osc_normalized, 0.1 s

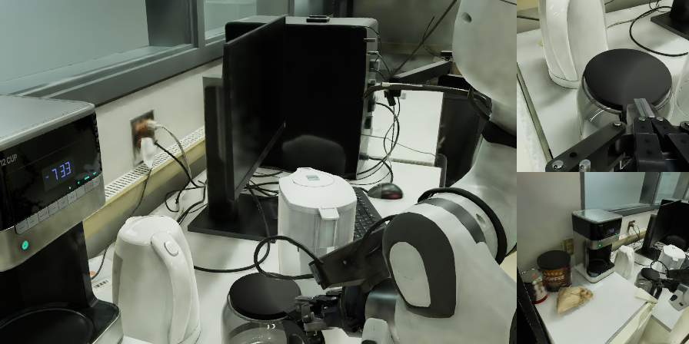R 460 -111 52, 66 -61 -43, -67 -74 2, 0. Camera 427 524 522, 15 -92 -38, -99 -16 0

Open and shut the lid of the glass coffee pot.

[0.004, -0.003, -0.020, 0.000, 0.000, 0.000, 1.00]
